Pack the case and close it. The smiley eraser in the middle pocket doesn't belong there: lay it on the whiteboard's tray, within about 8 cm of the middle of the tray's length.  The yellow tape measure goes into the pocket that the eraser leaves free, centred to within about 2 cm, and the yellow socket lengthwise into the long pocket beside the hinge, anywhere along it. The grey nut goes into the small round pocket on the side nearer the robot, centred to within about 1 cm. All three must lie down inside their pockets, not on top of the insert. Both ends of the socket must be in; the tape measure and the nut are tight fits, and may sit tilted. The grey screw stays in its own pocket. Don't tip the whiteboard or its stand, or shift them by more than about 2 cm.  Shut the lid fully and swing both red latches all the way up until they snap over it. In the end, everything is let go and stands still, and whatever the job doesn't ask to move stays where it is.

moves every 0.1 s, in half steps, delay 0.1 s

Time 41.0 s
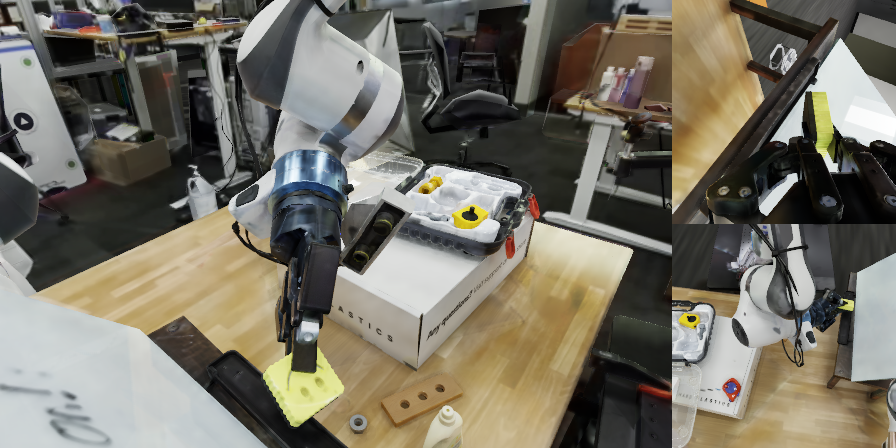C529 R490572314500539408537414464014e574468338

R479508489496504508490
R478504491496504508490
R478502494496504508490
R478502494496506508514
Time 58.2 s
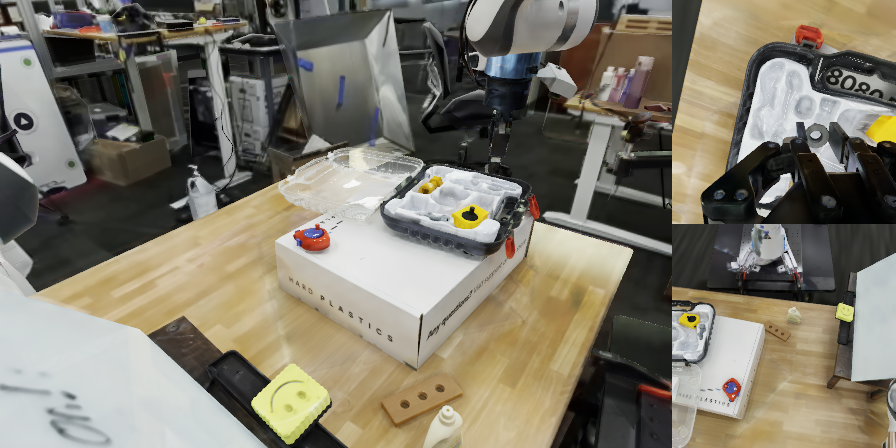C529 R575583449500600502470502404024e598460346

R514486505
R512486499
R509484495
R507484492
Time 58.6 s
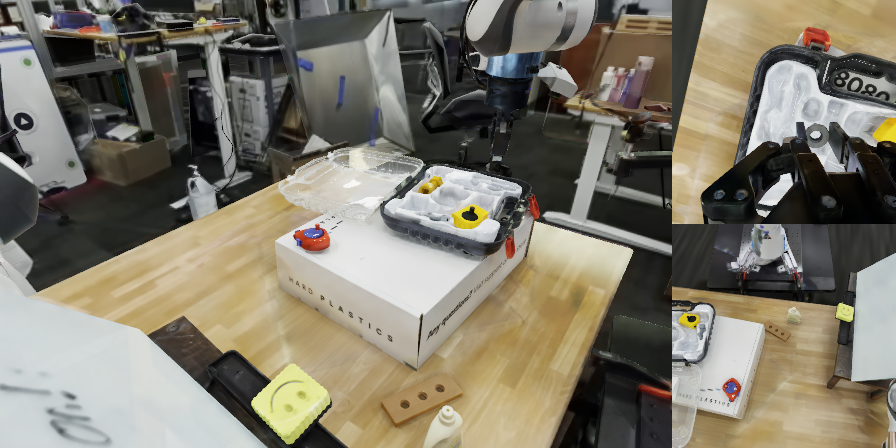C529 R576583451500600502470502404024e598461347

R507484492
R507484492
R506484495
R504488495
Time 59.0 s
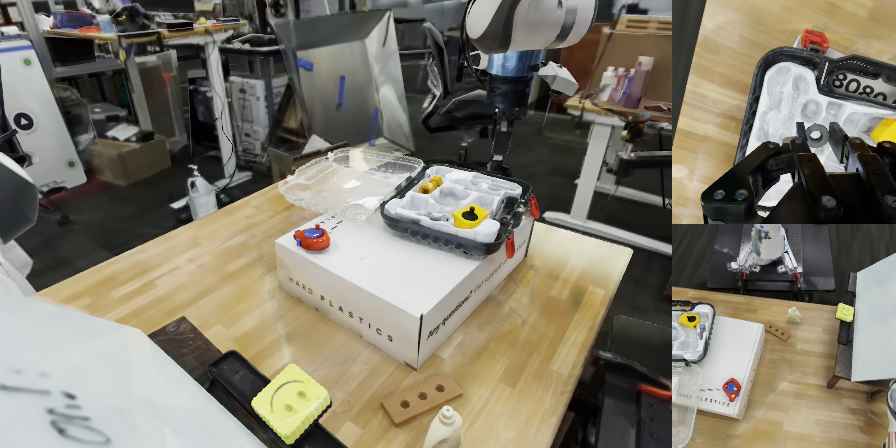C529 R576582450500600500470500405024e598461347

R502492496
R501494494
R499496496
R499496496
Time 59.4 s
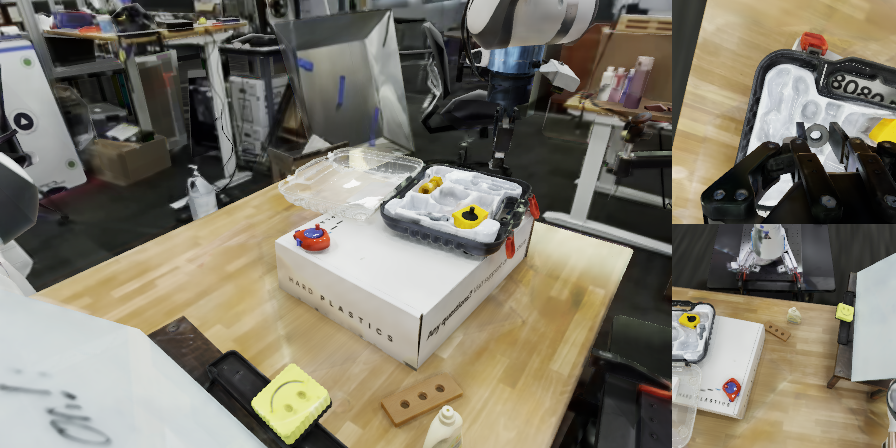C529 R577581450500600499470499405024e598461347

R499498496
R499500496
R501500494
R501502494
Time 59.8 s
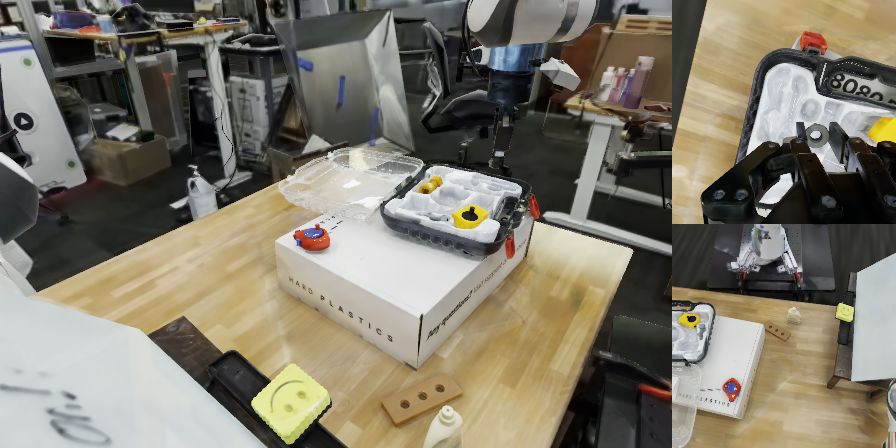C529 R577581450500600499470499405024e598460346

R501502494
R501502494
R500502497
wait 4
R498518501
R498534501
R498534504
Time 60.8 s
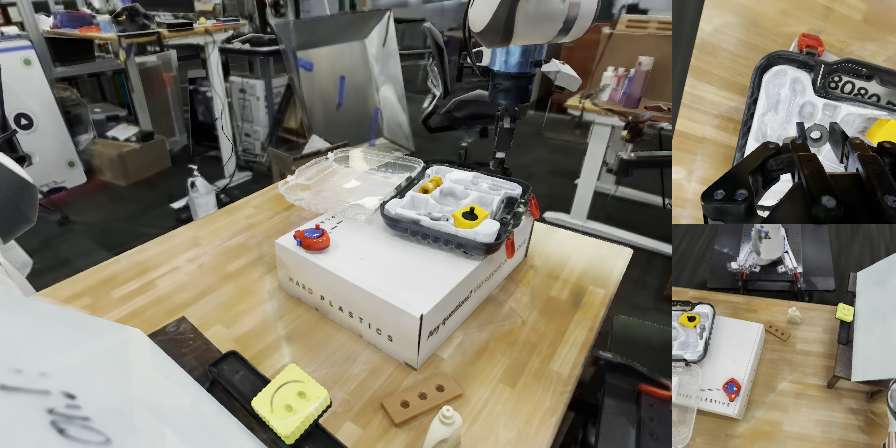C529 R577582449500600498470498405024e598460346

R497542510
R498546514
R498548517
R498546517
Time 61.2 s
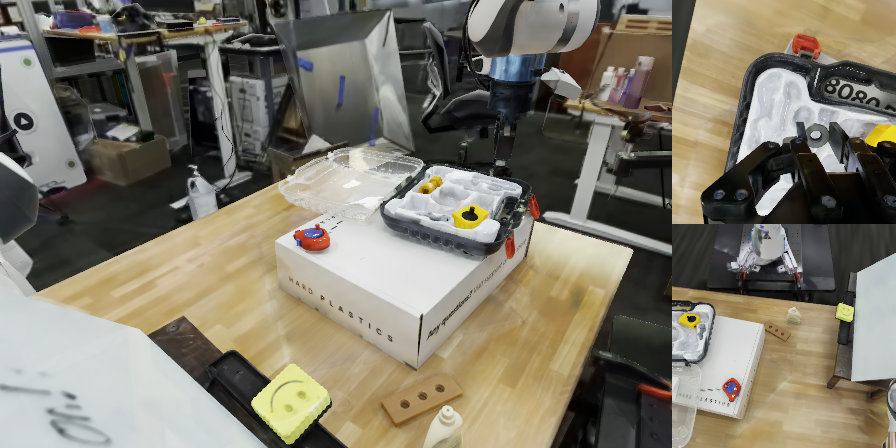C529 R577586448500600498470498405024e597461347

R498540517
R499536518
R499530518
R499530518
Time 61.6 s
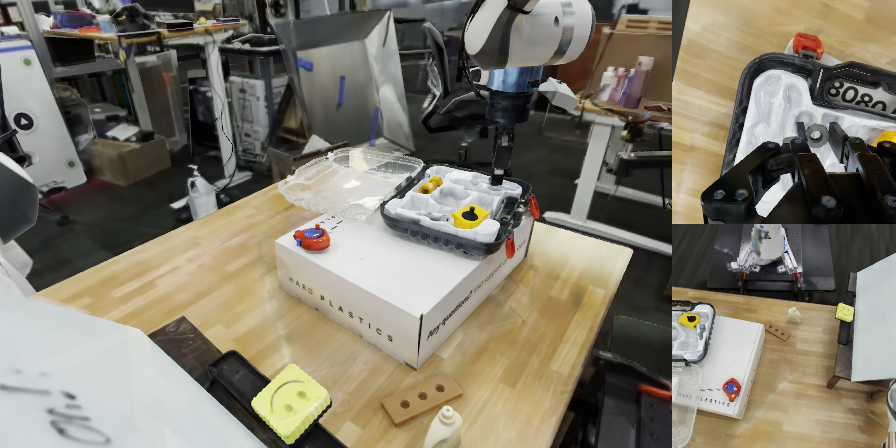C529 R577590448500600498470498405024e596462349

R498532517
R498528517
R498524517
R498518517
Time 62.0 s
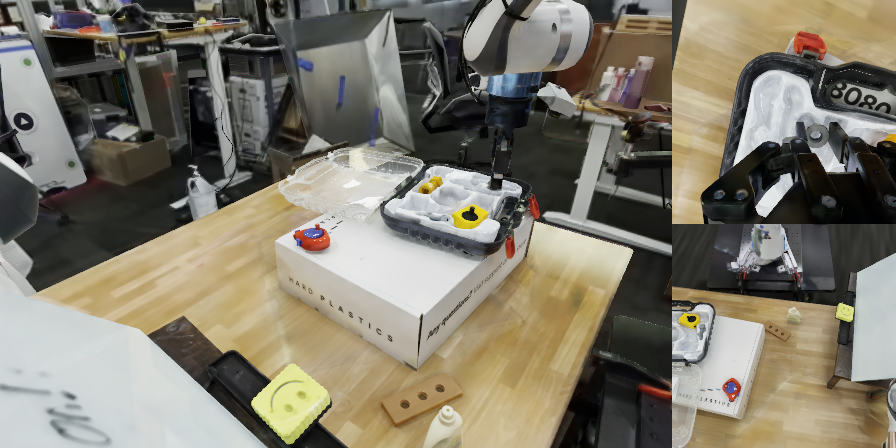C529 R577592448500600498470498405024e595463350

R498514517
R499514516504500499514
R500514513503500498513
R500512507502500499513
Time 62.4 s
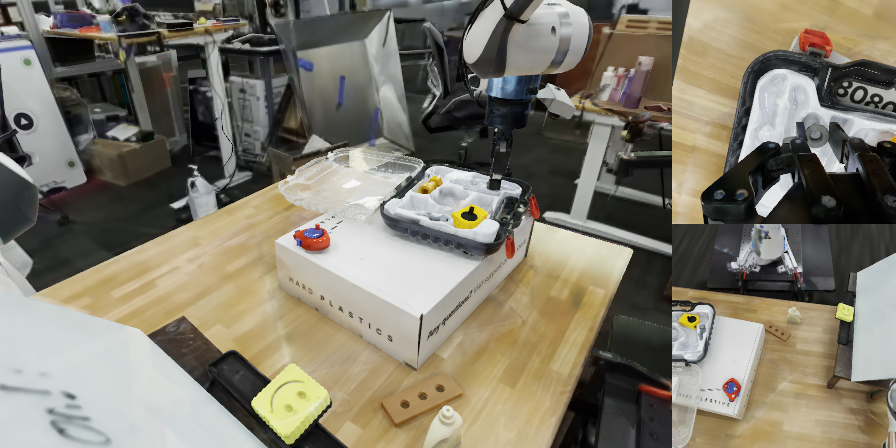C529 R577592450500600500470500405030e595464351

R498508504499500498506
R498498504
R498494504
R500494503
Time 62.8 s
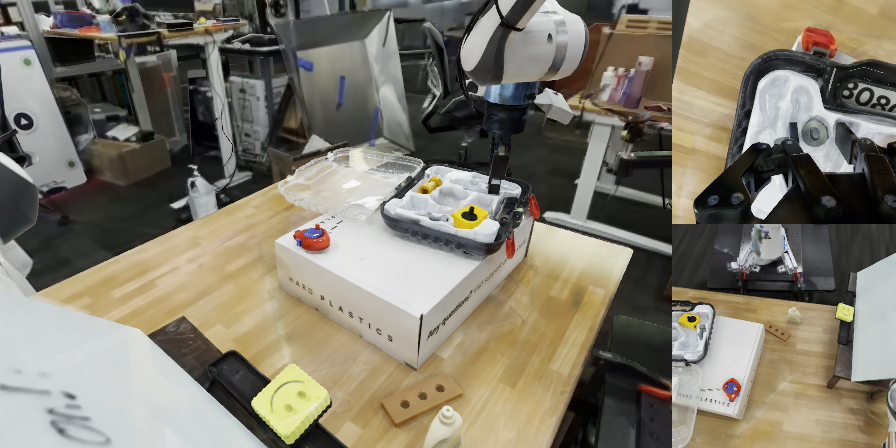C529 R577594450500600500470500404036e594464351

R501494502
R502494499
R502496499
R502496496
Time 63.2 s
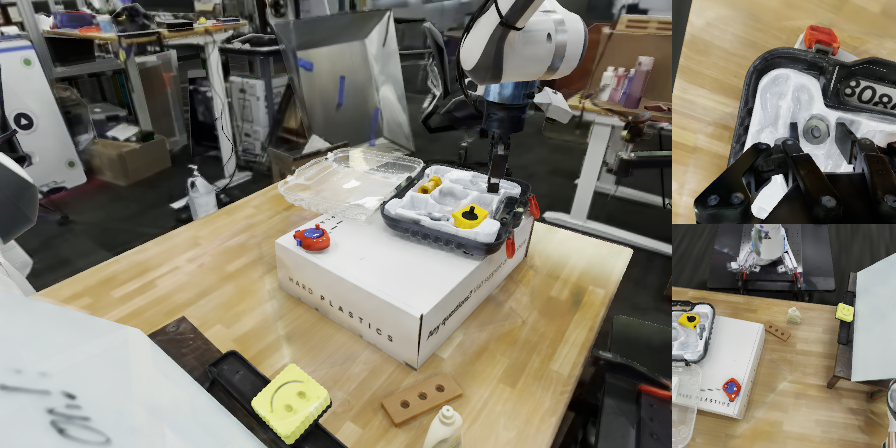C529 R576594451500600500470500405036e594464352

R502498496
R501498494
R499498496
hold
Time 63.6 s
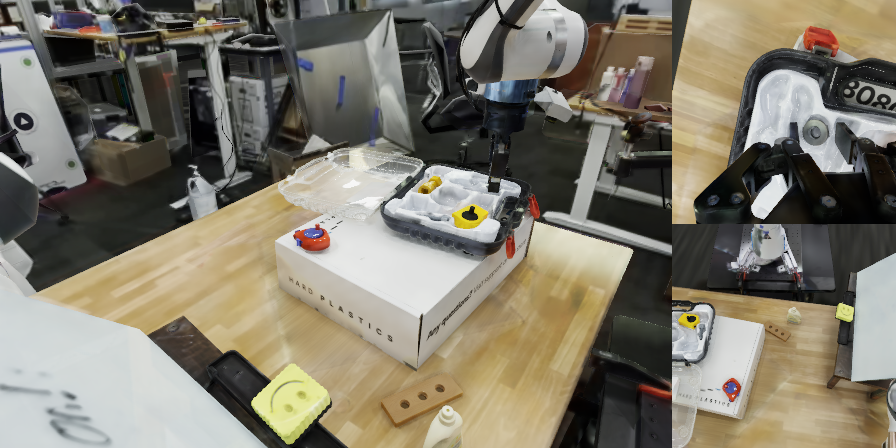C529 R577594450500600499470499405036e594464352

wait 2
R501482502
R501466504
R505466519
R509472528
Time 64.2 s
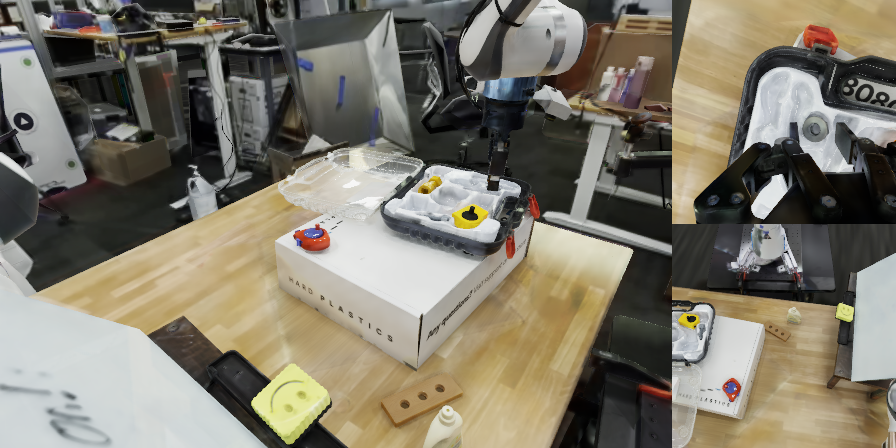C529 R576592451500600499470499404036e594464352

R514482525
R515500519
R513514513
R509518508
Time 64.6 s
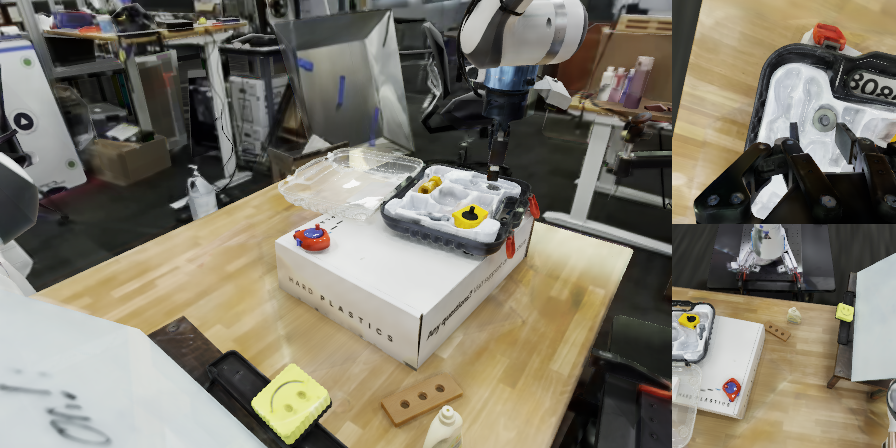C529 R577589454499600499469499405036e595465352

R506522508
R503524508
R502524509
R502526509
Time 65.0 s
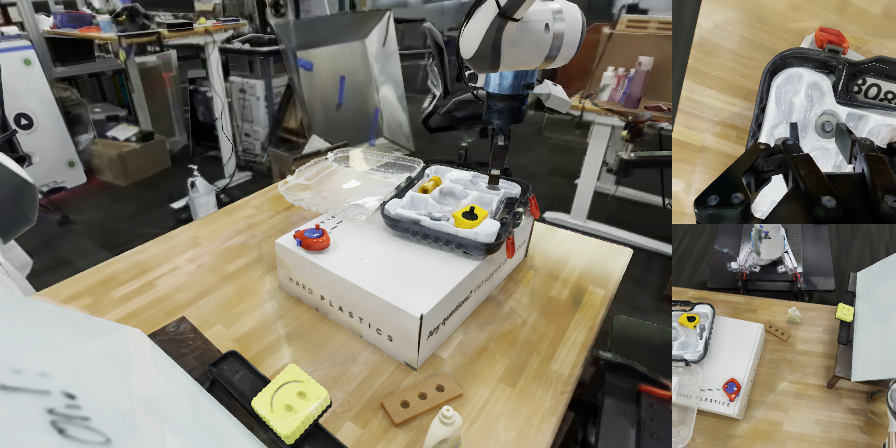C529 R577591454500600498469499405036e594465353

R502532509
R502534509
R502532509
R502532509
R502532509
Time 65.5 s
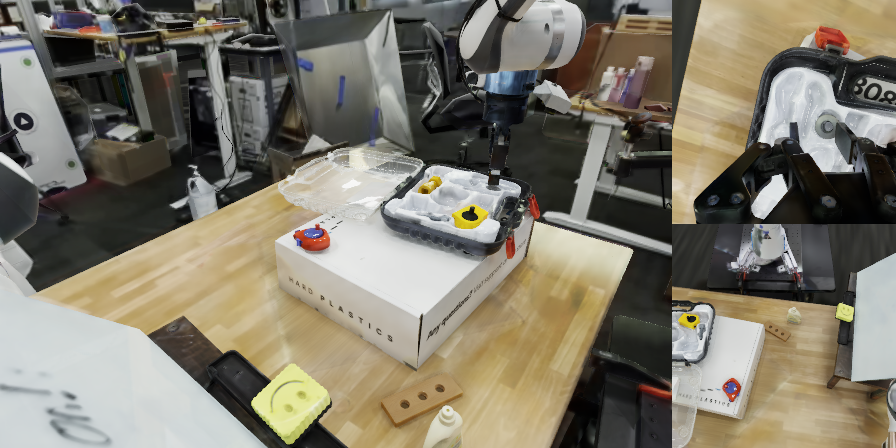C529 R577591454500600498470498405036e594465353

R502532509
R502532509
R502532509
R502532509
R502532509
R502532509
R502532509
R502532509
R502532509
R503542508
R505548506
R505550506
R506556505
R508562504
R508566504
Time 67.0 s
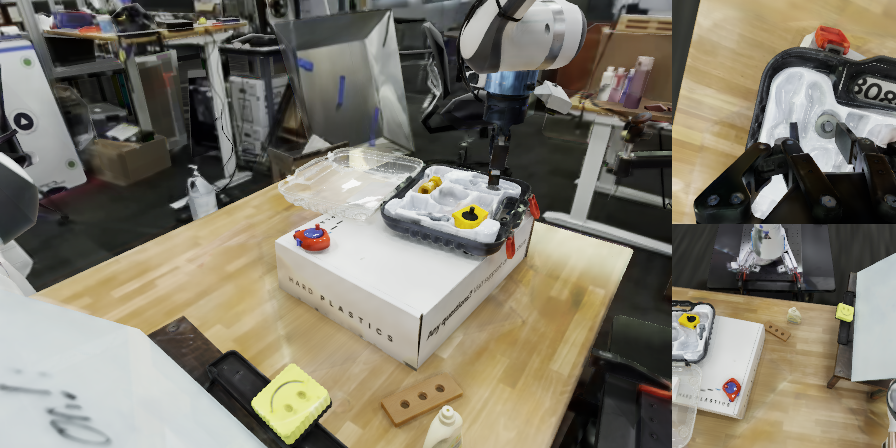C529 R577591454499600498470498405036e595465353

R510566503
R510572503
R511578501
R511578501
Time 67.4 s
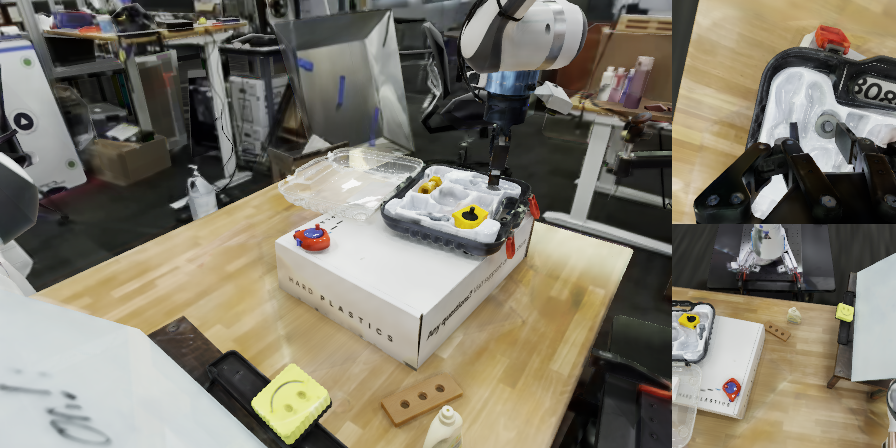C529 R577592454499600498470497405036e595465353

R511578501
R511578501
R511578501504500495500
R511578501504500495500
R511578501504500495500
R511578501504500495500
R511578501504500495500
R511578501504500495500
R511578501504500495500
R511578501504500495500
R511578501504500495500
R511578501504500495500
R508562501504500495500
R506548501504500495500
R502534499504500495500
R500520497504500495500
R498520494504500495500
R498520491504500495500
R496520485504500495492
R495520481504500495492
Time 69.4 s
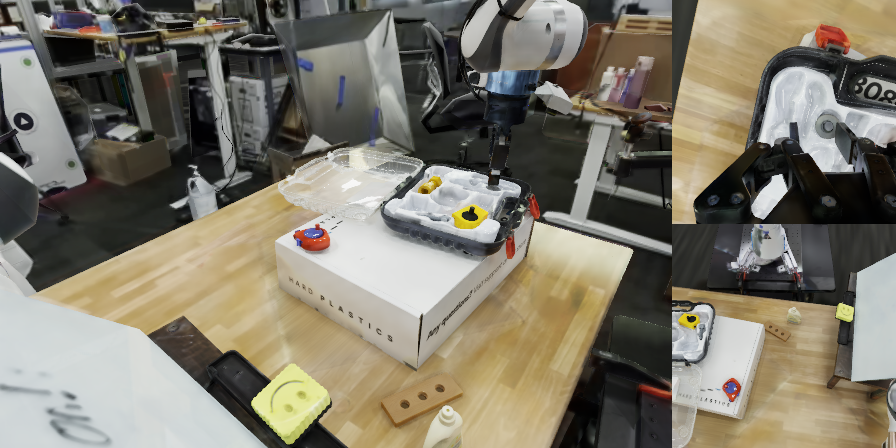C529 R577591454498600498470497405034e595465353

R492520476504500495485
R495522474504500495492
R495522471504500495484
R497522470504502495491
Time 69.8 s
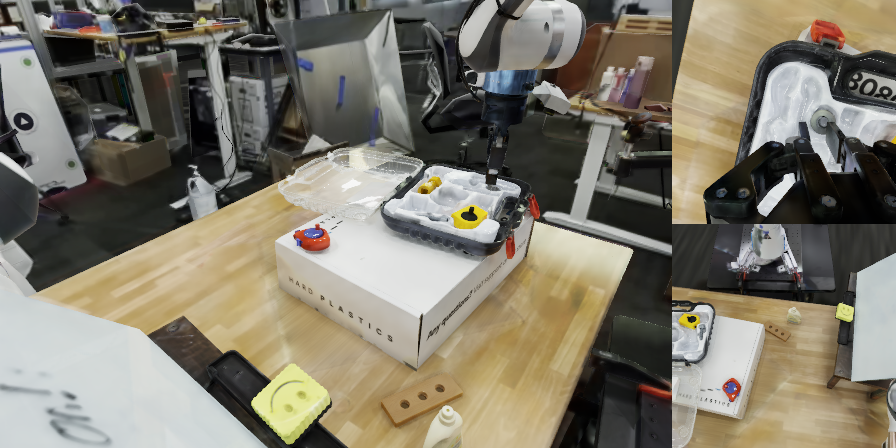C529 R576591453498600498471497404018e595465353

R494522469504502495483
R496522472505502496491
R495522474505502496492
R499520478505502496500
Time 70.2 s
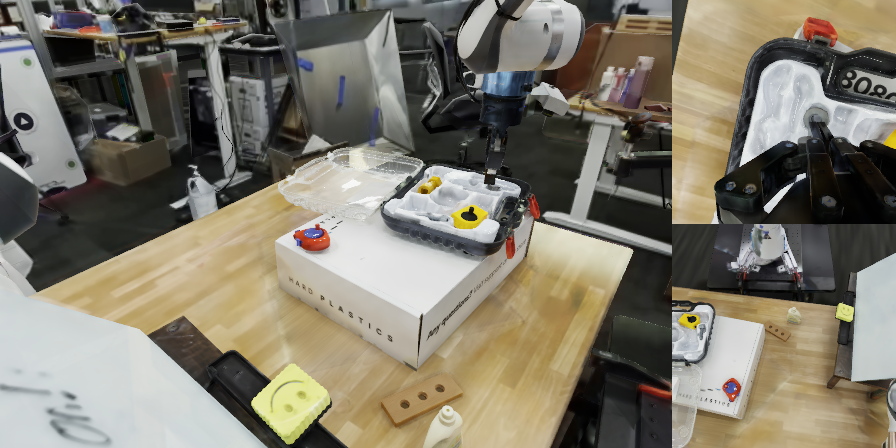C529 R574592451498600498471498404000e594465352

R500518480
R501518479
R501518479
R501518479
R501518479
R501518479
R501518479
R501518479
R501518479
R501518479
R498514481
R497510482
R495508484
R492506483
R491504482
R493504480
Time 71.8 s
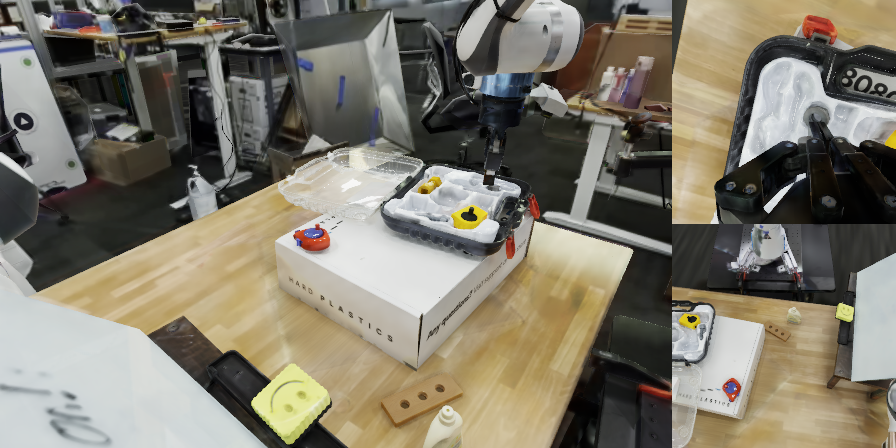C529 R574592451498600498470498405000e594465352

R493504480
R497504480
R499502483
R502500483
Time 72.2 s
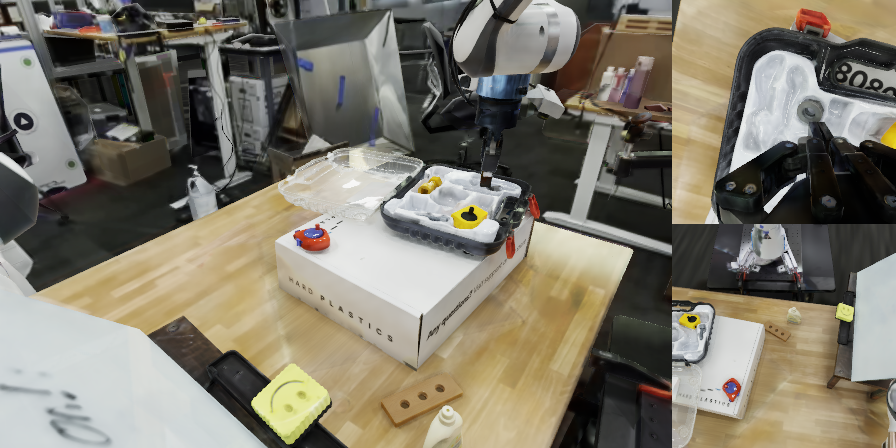C529 R572592450499600498470497405000e594465351

R503500485
R503498485
R503498485
R505498486
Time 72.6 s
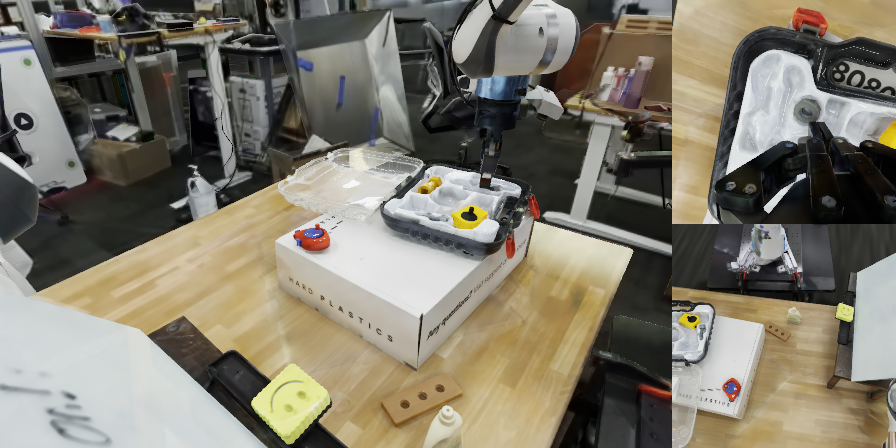C529 R572593449499600497470497405000e594464351

R506494488
R505490491
R505484491
R505480491
R511466489505500496514
R516454488503500498510
R523456485503500498537
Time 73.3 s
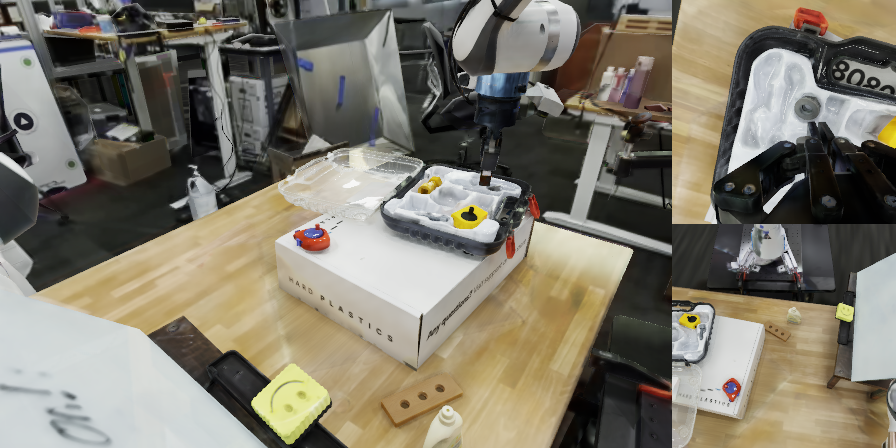C529 R572590450499600499471499404011e595463350

R529460482503502498529
R527474482500502497528
R523486480500502497520
R518494481500502497511
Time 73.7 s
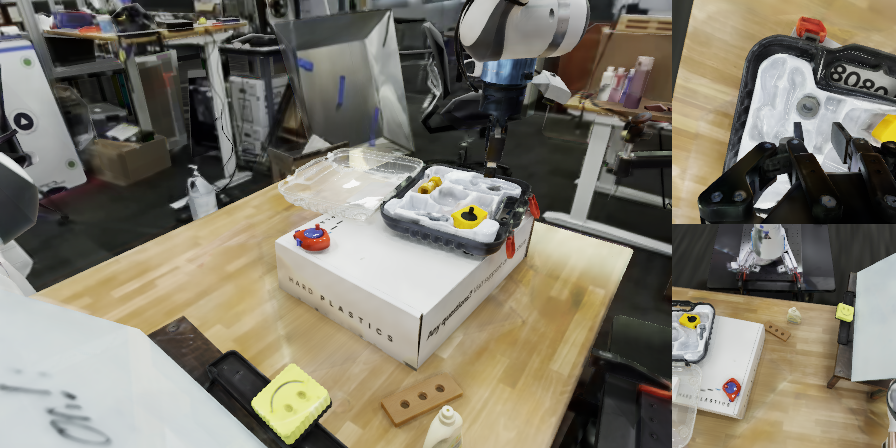C529 R574585450499600499471499404037e596462348

R515498483
R515496483
R513496485
R512494486
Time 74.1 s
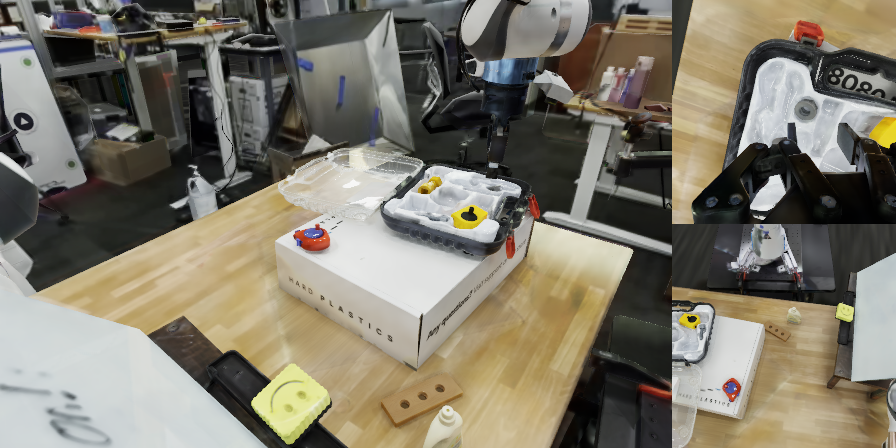C529 R575586449500600499470499404040e597461348

R507494490
R502496496
hold
R498502504
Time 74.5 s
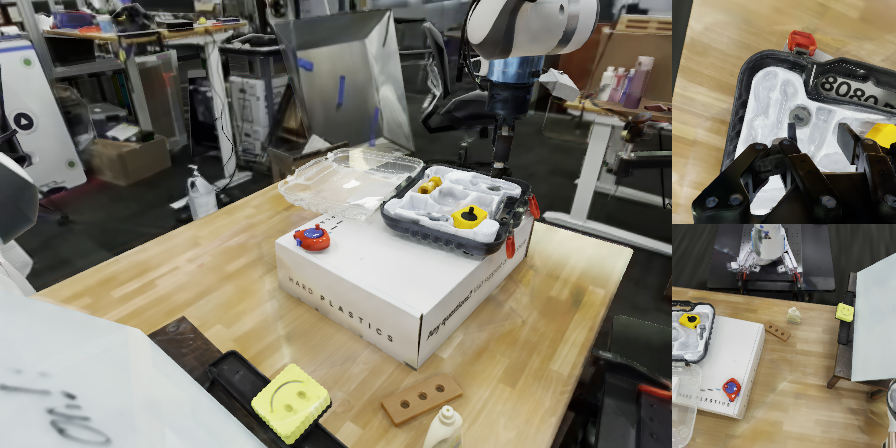C529 R576584447500600498470499405040e598460346

R496504505
R498504507
R499504506
R499504506
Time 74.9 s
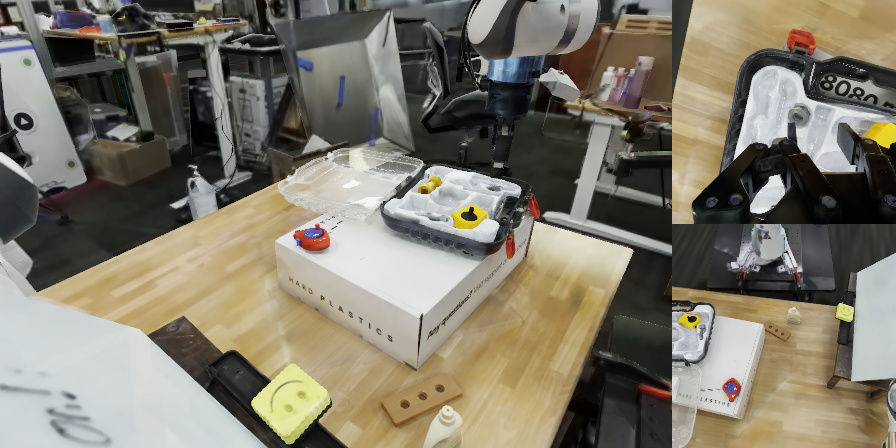C529 R575585447500600499470499405040e598460346

R501504504
R501504504
R500504503
R500504503
R500504503
R500502503
hold
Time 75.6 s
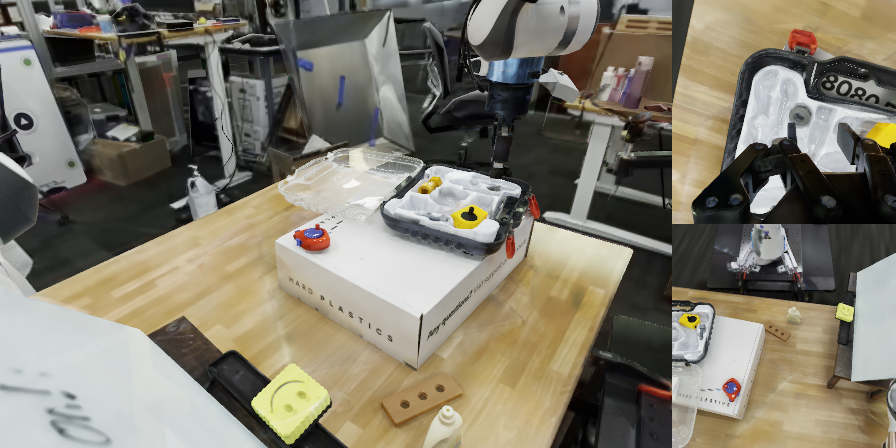C529 R576585447500600500470500405040e598460346

hold
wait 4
R499500506495512494500
R502502506490526487500
R502506506483536481500
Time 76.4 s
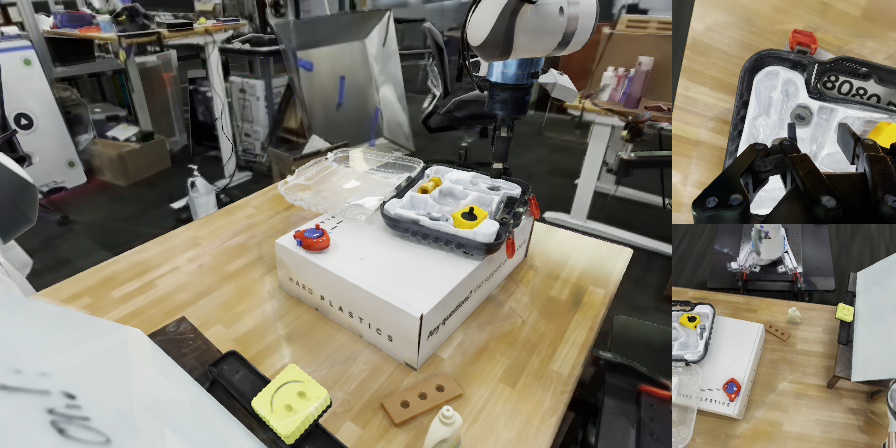C529 R576585448501600499465500406040e597461347

R504508505479540479500
R503510508477542477500
R505510509477544477500
R505510509476544475500
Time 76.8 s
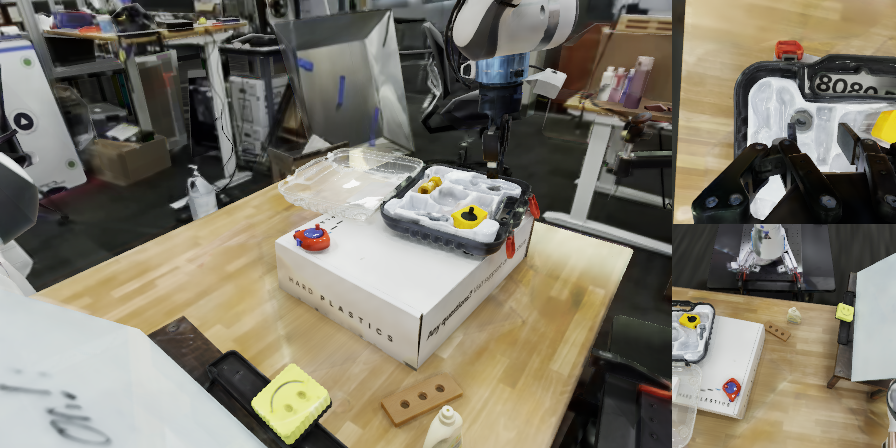C529 R576586448509599489446496416040e593465351

R505508509476544475500
R505508509476544475500
R502508509477546477500
R500508510476546478500
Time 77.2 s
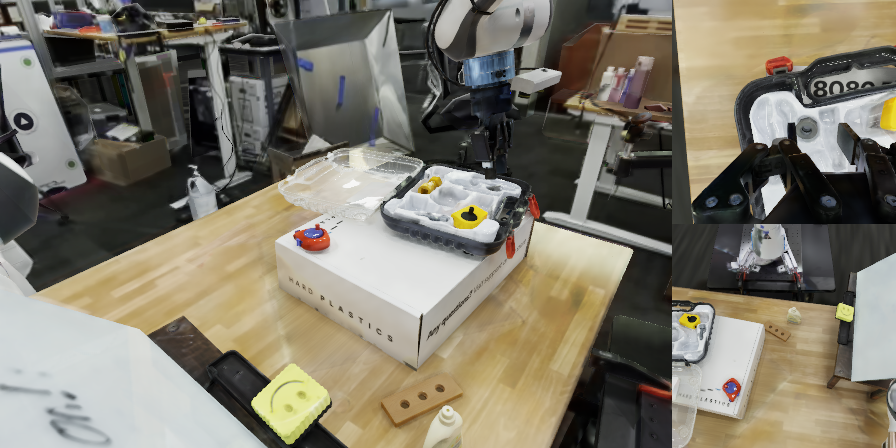C529 R577587449518596477429497430040e587472357

R496508508475546481495
R495510509477548483495
R495512509477548483500
R495516504479538489500
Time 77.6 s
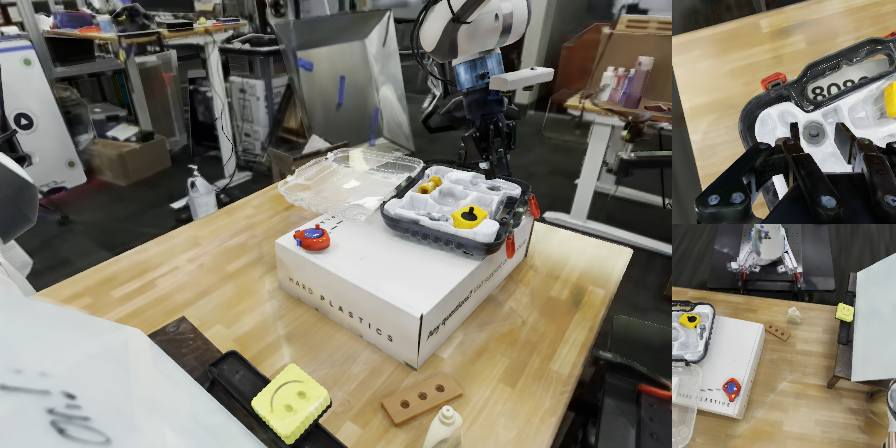C529 R578588450522591465415501448035e584480364

R494518499484526495500
R494520495487516500500
R491514489490512503500
R489510486491508505500
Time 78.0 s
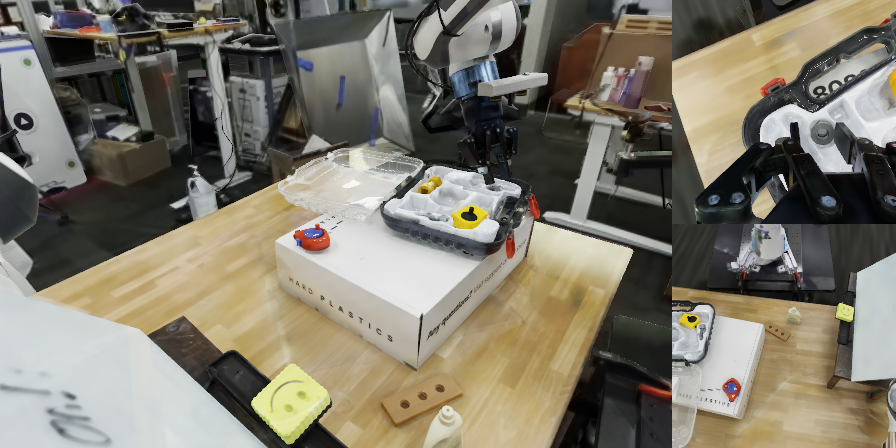C529 R579592451523588459410503456035e582486369

R489508483492506506500
R491508482492506506500
R491506485492506506500
R491504485492506506500
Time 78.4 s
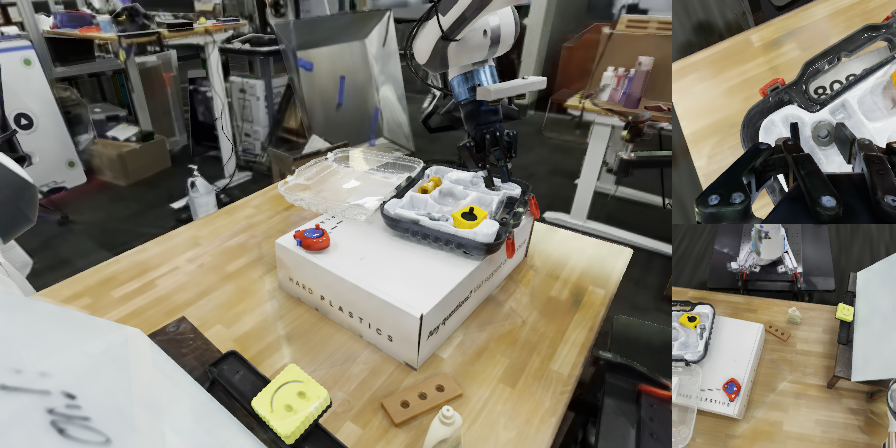C529 R579592450524588459410504457035e582486369

R491504485492506506500
R491504485492506506500
R491504485492506506466
R491504485492506506466
R492504486494504505468
R500504490495502504477
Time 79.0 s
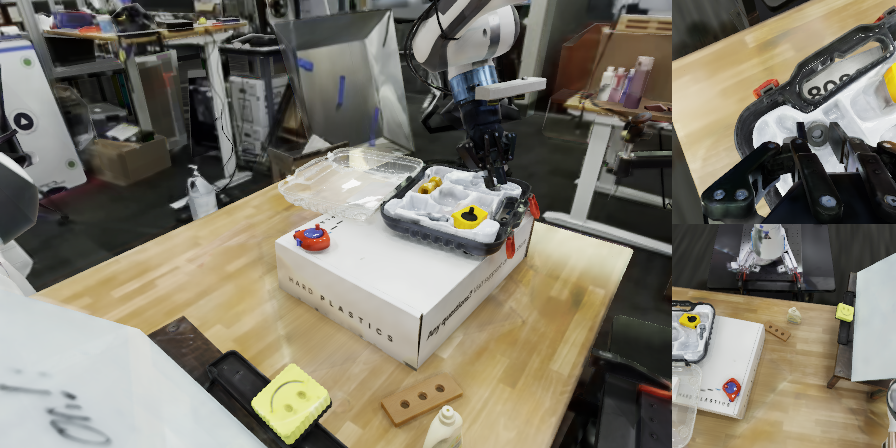C529 R578592449521588457409502458015e582486369

R500506490497502502485
R495508486494500502494
R493510488496498501495
R493510488496498501495
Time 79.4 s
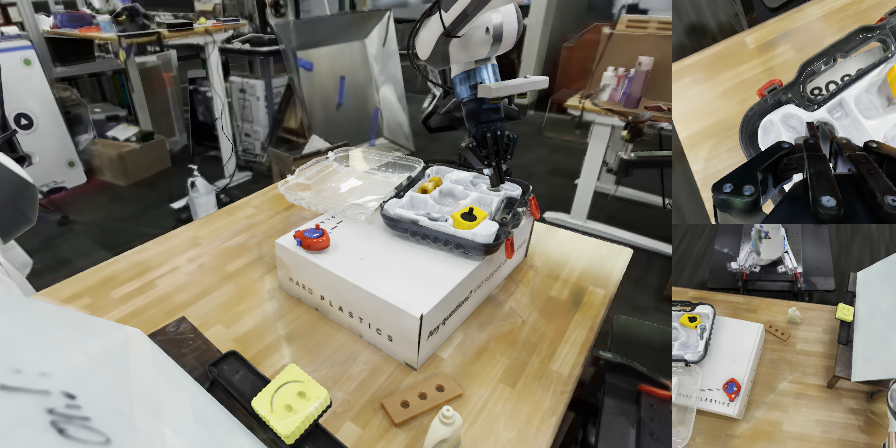C529 R579592450521588457409501459006e583486369

R493510488496498501495
R493510488
R493510488
R493510488
R493510488
R493510488
R493510488
R493510488
R493510488
R493510488
R493510488
R493510488
R493510488
R495504491498500501495
R499498496
R499496498503494508495
R500494500507488512495
R497496500513478523495
R496498498520472533500
R494496492522468539500
R492488486525466542500
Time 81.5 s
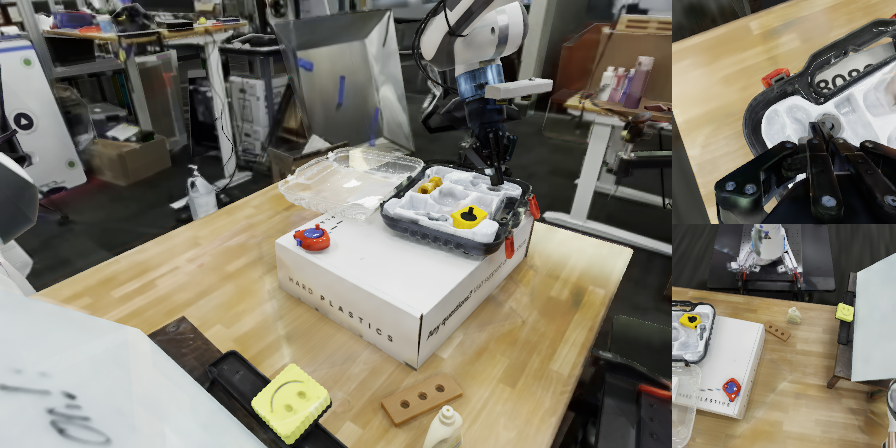C529 R579593453516592464414495450000e584483368

R491490482523464543500
R490490480524464545500
R491494479520472535500
R491498479515480526500
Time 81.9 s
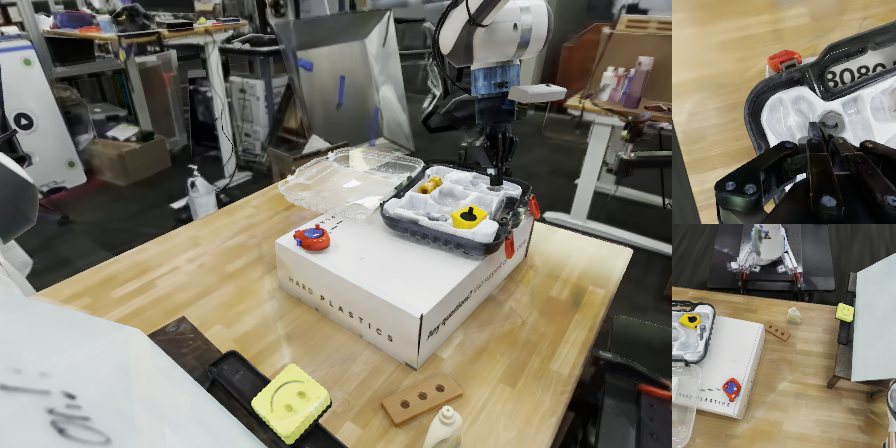C529 R579594453504596474424486437000e588476363

R491502479511486517500
R489504486509490511500
R489504489507492510500
R488502491508494507500
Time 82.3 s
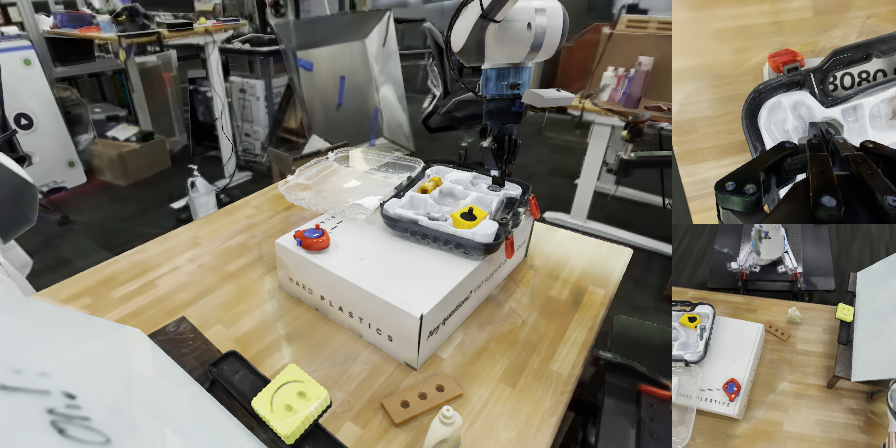C529 R580594451501597475426484434000e591473362

R488502491508494507500
R488502491508494507500
R488502491506494508500
R488502491505494506500
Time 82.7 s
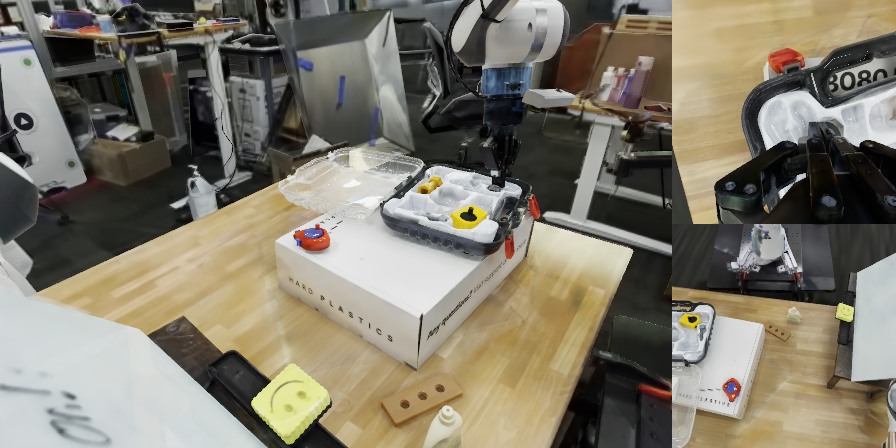C529 R580594451500597476426484434000e591473361

R488502491505494506500
R488502491505496506500
R490502493506496505500
R490502493505496504500
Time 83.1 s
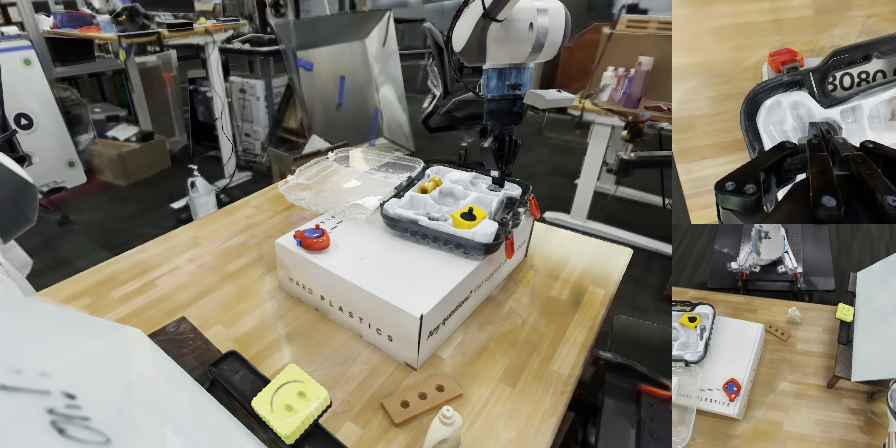C529 R579594451500597476427484434000e591473361

R490502493504496505500
R491502495504496505500
R491502495504496505500
R491502495504496505500
R496482498505498504500
R500462500
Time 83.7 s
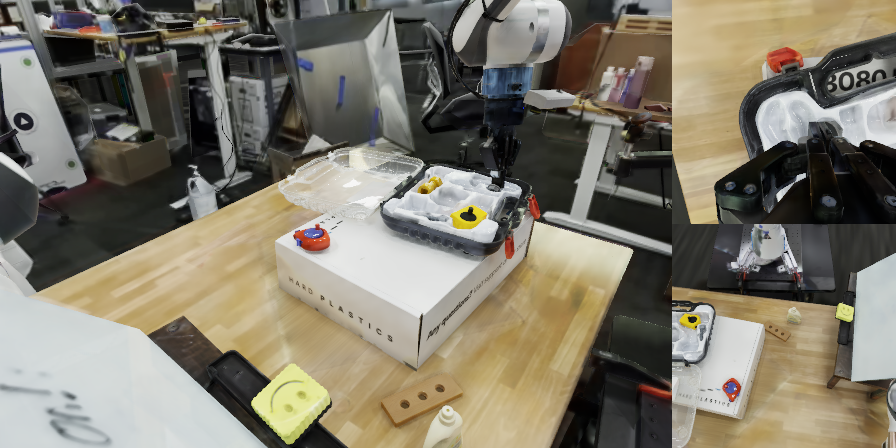C529 R579594451499597477427484433000e591472361

R500456500506514501514
R503454500507528500500
R504462499509542495506
R505470496509550495500
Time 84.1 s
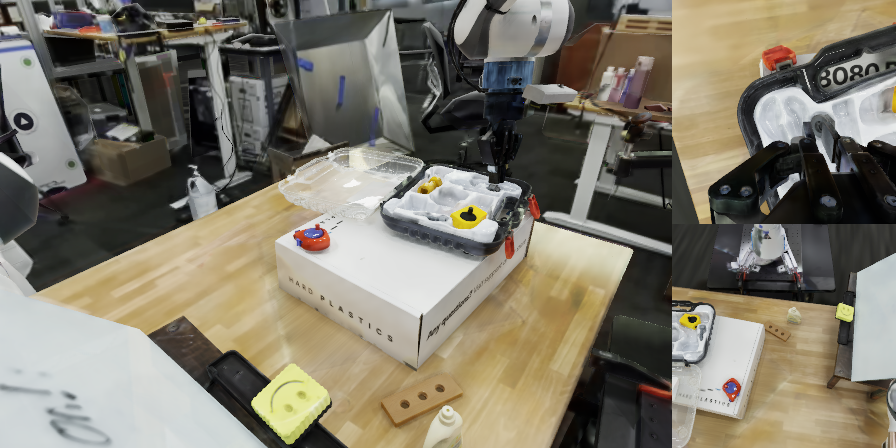C529 R578590451497598479422485440015e592470359

R505478496510554493500
R504482495511554491500
R504482495511556491508
R502482493511556491508
